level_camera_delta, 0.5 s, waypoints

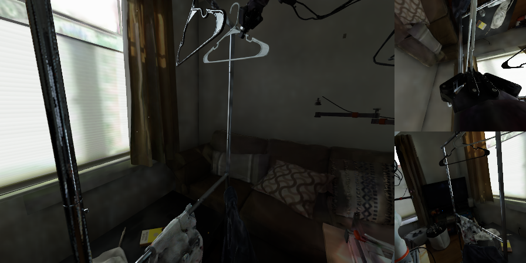R 202 -304 718, -33 80 50, -83 1 -56, 7. Camera 802, 0 18 98, 100 1 0

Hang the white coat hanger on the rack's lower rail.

R517503453501499499493
